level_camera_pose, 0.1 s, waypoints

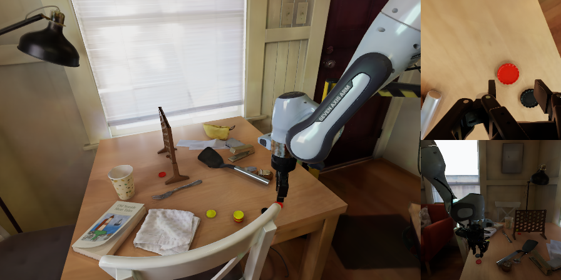R 205 528 579, 0 100 0, -20 0 -98, 49. Camera 584, -3 47 88, 100 6 0
R551632395500600500480500402049

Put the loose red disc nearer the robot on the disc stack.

R551635395500600500480500402050
